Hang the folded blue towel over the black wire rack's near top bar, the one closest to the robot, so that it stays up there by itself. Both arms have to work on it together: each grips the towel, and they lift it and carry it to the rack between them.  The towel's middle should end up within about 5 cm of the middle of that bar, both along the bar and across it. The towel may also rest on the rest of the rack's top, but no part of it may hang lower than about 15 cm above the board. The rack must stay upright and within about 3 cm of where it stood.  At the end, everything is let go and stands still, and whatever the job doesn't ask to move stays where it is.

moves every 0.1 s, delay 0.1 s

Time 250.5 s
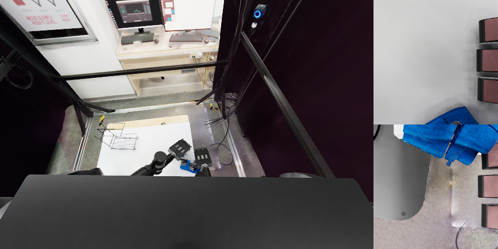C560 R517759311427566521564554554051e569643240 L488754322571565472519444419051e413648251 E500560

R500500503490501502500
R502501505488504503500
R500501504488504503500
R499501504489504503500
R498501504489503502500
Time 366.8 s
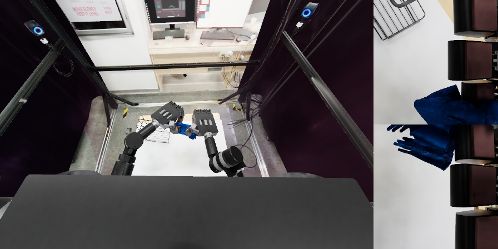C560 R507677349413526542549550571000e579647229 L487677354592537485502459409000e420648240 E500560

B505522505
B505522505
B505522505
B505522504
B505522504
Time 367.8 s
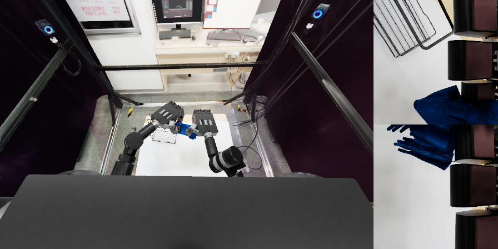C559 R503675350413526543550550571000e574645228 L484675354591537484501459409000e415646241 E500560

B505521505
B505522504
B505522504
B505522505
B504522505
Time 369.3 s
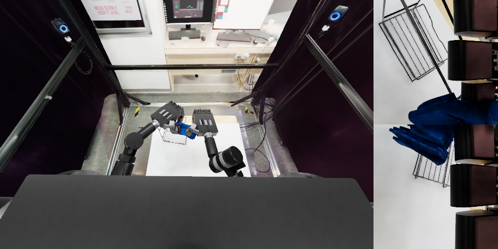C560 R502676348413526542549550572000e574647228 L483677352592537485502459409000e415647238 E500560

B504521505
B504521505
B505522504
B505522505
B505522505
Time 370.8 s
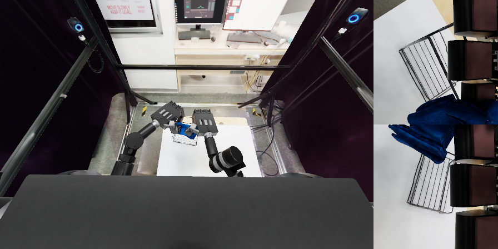C559 R504675347413526542549550571000e577645226 L485675352592537485502459409000e418646238 E500560

B503507502
hold
hold
hold
hold
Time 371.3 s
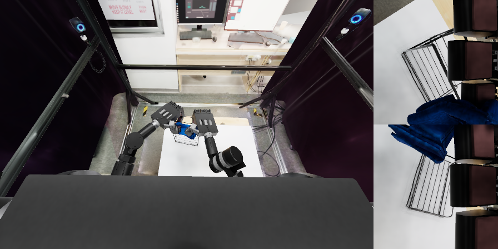C560 R507677346413526542549550571000e579647226 L487677350592537485502459409000e420647236 E500560

hold
R498500506500496500500 L499501502500496500500
R497500512500491500500 L497501505500491500500
R498500514500490500500 L498501504500490500500
R500500510500495500500 L499501502500494500500e507498493
R499500510500494500500 L499502503499494500500e506497495
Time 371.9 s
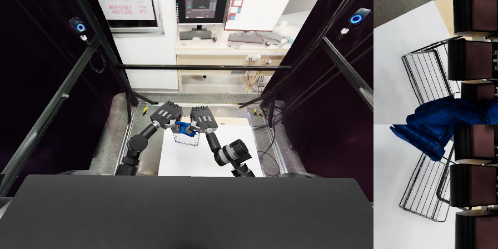C560 R506677350409527532541550576000e586649234 L486677352593537496512459410000e427645232 E500560

R497501512499491500500e535506542 L497503505499492501500
R499501515500491500500e537503547 L498502504499491501500
R500501512501492499500 L498501504500493500500
R499502511500492499500 L499502503499493500500
R497502513500491499500 L498503505499490500500
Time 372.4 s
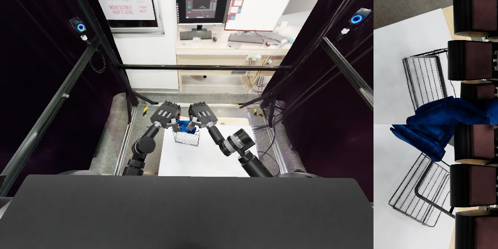C560 R504677355405527517529551581000e601650252 L484678355592538509526459413000e434641228 E500560

R499502516500491499500 L499502505499490499500
R499502511500493499500 L499503503499493500500
R499502510500494499500 L499503503500494501500
R498503510499493500500 L498504503500493502500
R499502510499493499500 L499501503499493501500
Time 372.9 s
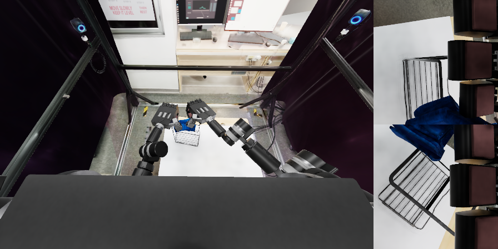C560 R501681361404527503517551584000e608645268 L482681357590538522538458418000e438636227 E500560

R499501510500493499500 L499501503498493501500
R499500508500494499500 L500499503498493500500
R499499505 L502497502498496499500
R499499504500498499500 L501499501499497499500
R498502505500496500500 L499502502499496499500
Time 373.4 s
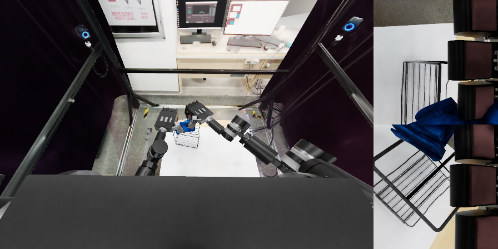C559 R500690368404529493509552585000e609639281 L481691362587539531547457423000e438635233 E500560

R499502506500496500500 L500502502499496499500
R499502505500497499500 L501501502500496499500
R499502504500497499500 L501502502500497500500
R499502504500497500500 L500502502
R499501504501497500500 L500501501499498500500
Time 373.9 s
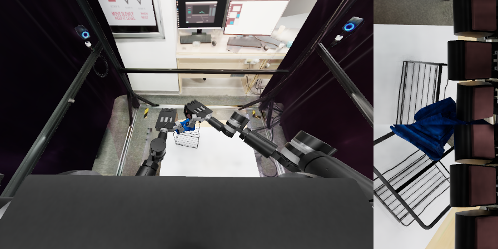C559 R499692371405529486504552585000e609635287 L481692363585539536552457426000e438635234 E500560

R499501503 L499501501499497500500
R499501502
R499501501499499500500 L500501500
R500501501499498500500 L500502500500499500500
R500502502 L500502501
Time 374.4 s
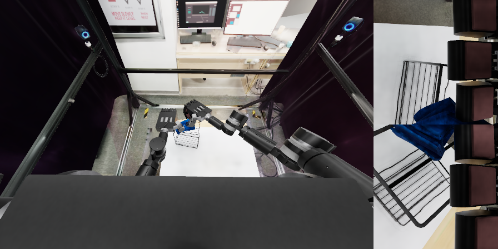C559 R499693372406529483501552585000e608633290 L481693364583539538554456428000e438635235 E500560

R500502502 L500502501500499500500
R499501501500499500500 Le492505502
R499501501 L500501500e491506502
R500502501501499500500 L500502501500499499500
R499502501500498500500 L500502501500498500500
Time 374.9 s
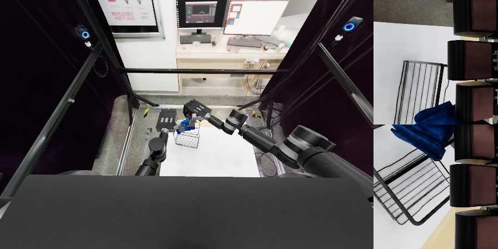C559 R499694373406529482499552585000e608632292 L481694364583539540555456429000e435637236 E500560

R499502501 L500501501
R500501502 L500501501
R500501502 L500502500500499500500
R499501501500499499500 L500502500e491506504
Le491505503
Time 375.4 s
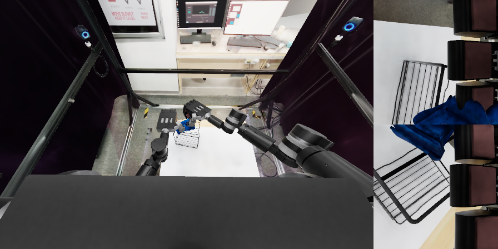C559 R498695373406529480498553585000e606631292 L481695364582539542557456430000e435637237 E500560

Re497503496
Re497503495
hold
hold
R498497500
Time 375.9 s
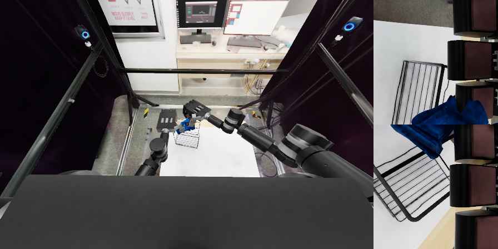C559 R499695373407530479498552585000e606631292 L481695365582539542557456430000e433638238 E500560

hold
hold
hold
hold
hold
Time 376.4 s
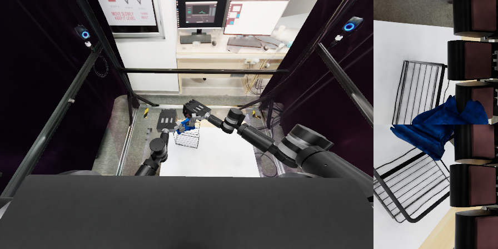C559 R498695373407530479498552585000e605631292 L481695364582539542557456430000e433638238 E500560

R500501502 L502500500500498500500
R500501504500500501500 L504501500500497500500
R499502504 L505502499499498500500
R499503504499500499500 L504503498498498500500
R499502502 L503501499e495503504
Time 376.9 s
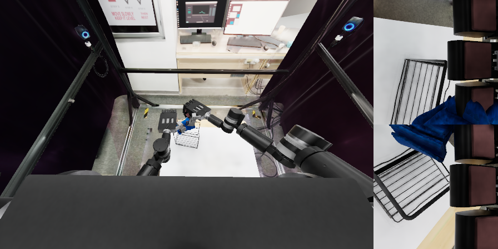C559 R498696375407529479498553585000e603631292 L482696364580540544559455433000e434638239 E500560

R500502501499500499500 L501502500499500500500e491505505
R500504500 L500503500498500500500
R500503500499499499500e495501498 L500503499
R503499500500502497514 L500499497498500500514e496502500
R505495500503504495510 L499495496498500502512e498501496
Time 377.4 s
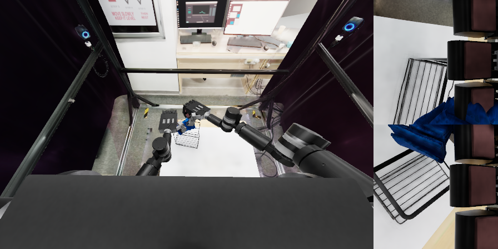C559 R498697375407530479499555584004e602630293 L482697364580542544560454435004e433638240 E500560

R505493497501503493512 L500493494496500502514
R506493497500503491508 L500493493494501503508
R503494498498502495500 L501496495496500500500
R500497498 L500499499e497502501
L500500500e494504502
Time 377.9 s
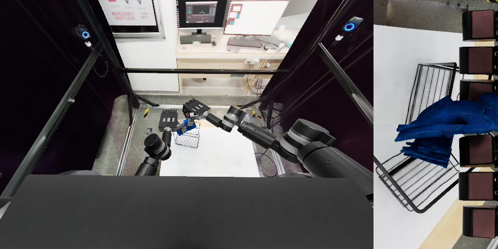C559 R500695374410541485509553584021e608628296 L482695361578548540562452437022e438635237 E500560

hold
hold
hold
hold
hold
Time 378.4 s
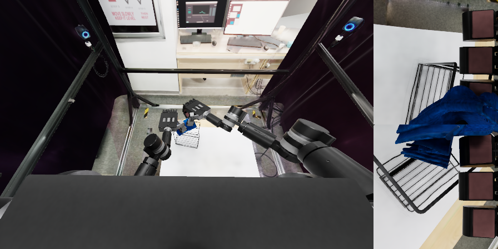C559 R500694374410541484509553584021e608628296 L482695361578548540561452437022e436636237 E500560

hold
hold
hold
hold
R502497500499501494509 L499497498496501503509
R504495500498502488509 L498494496492503506509
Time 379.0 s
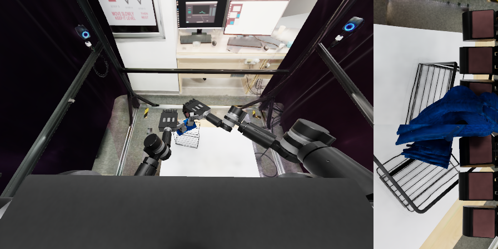C559 R501695374411543485511553584025e607627297 L481695361577550539562453438026e436636238 E500560

R499494502497502488508 L498494499490501503508
R496495504497502488507 L494495503490501502506e493503519
R495494505496500490507 L493494506490501501506e488506523
R495493507496498491506 L492494507491500501507
R494492508496500495505 L492492508494500501505
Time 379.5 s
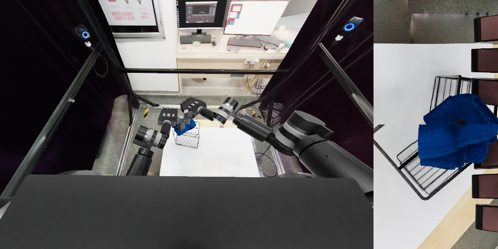C559 R501693376423561483525554580043e600621302 L478693361574563525564446445043e435636245 E500560

R493491508496500498500 L492491509496500499500e484506521
R496487506499500500505 L492486506500500499500e479511514
R497481504503501503505 L491481505504500501500
R500474501506500505500e513519486 L496474500508500501506
R503469497508500506500e517527478 L499469496511500500506e484511489
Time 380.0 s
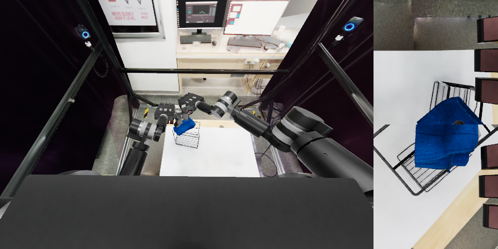C559 R499685379424562483525554581051e596618304 L474684364574563525564446446049e429639252 E500560

R502483497504501505500 L500484497506500500500e484509498
R501498499 L499497500
hold
hold
hold
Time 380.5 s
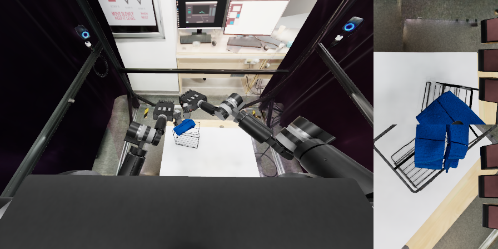C559 R500679379421559486523550583051e600624299 L474679363574561530564450442052e426641249 E500560

hold
hold
hold
hold
hold
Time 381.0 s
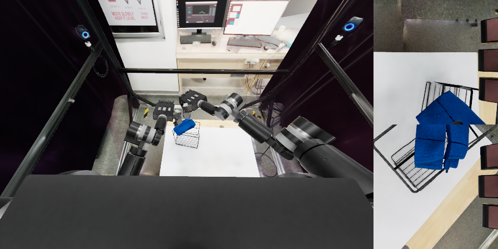C559 R500679379421559486523550583051e600624299 L474679363574561530564450442052e426641249 E500560

hold
hold
hold
hold
hold
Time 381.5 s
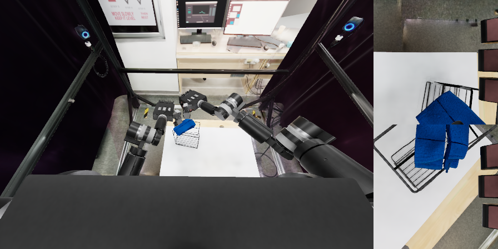C559 R500679379421559486523550583051e600624299 L474679363574561530564450442052e426641249 E500560

hold
hold
hold
hold
hold
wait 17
done
